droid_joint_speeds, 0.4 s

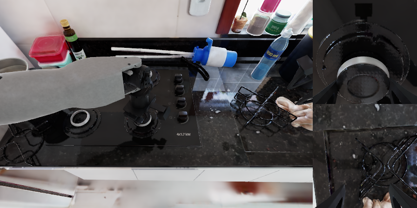R joints 17 -141 11 112 -67 5 47, 466 -374 170, 2 34 -94, 100 -6 0, 59. L joints 81 50 -93 -117 -6 40 82, 464 115 45, 0 1 -100, -89 46 0, 66. Torso joints -334. Base. Head 0 54. Camera 160 59 542, 59 0 -81, 0 -100 0

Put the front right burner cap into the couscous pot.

[0.00, 0.00, 0.00, 0.00, 0.00, 0.00, 0.00, 0.34, 0.13, 0.07, 0.07, -0.04, 0.05, -0.08, 0.17, 0.72, 0.000, 0.000, 0.000, 0.000, 0.00, 0.00]
